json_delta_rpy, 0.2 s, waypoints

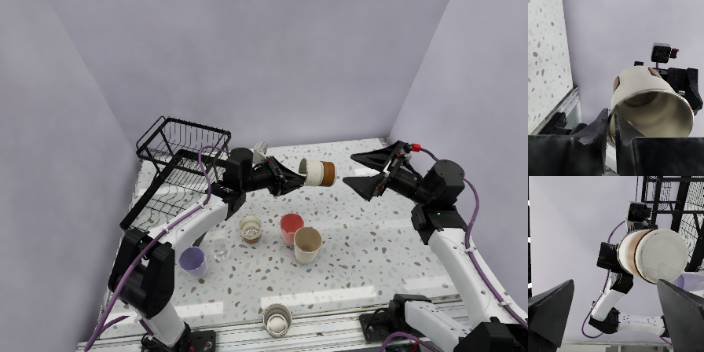R 300 -189 369, 71 71 2, 3 0 -100, 88. L 336 -73 292, 31 -93 -20, 5 -20 98, 7. Camera -108 56 873, 63 -3 -78, -9 -100 -3

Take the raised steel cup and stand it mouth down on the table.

{"right": {"position": {"x": 0.1, "y": -0.1, "z": 0.0}}, "left": {"position": {"x": 6.6, "y": -6.5, "z": 28.6}, "rotation": {"roll": -7.5, "pitch": -3.3, "yaw": 0.3}, "grip": 0.00}}
